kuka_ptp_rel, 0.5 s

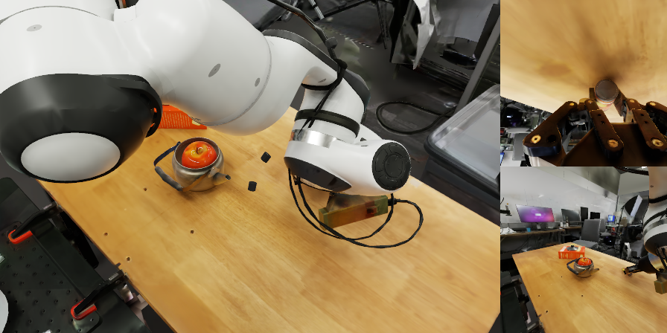R joints -40 54 18 -91 40 135 -122, 670 -170 19, 31 57 -76, -88 48 0, 26. Camera 145 -503 701, 48 48 -74, 71 -71 0

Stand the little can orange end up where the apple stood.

PTP_REL {A1 7.72, A2 -6.47, A3 -4.67, A4 -3.90, A5 -7.47, A6 4.51, A7 9.59}
GRIP(0.0)
